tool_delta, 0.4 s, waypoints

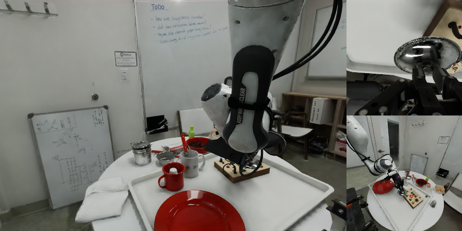R 276 322 585, 51 79 34, -58 3 82, 16. Camera 450, -1 25 97, 100 4 0

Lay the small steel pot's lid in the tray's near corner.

R433395585521504533484
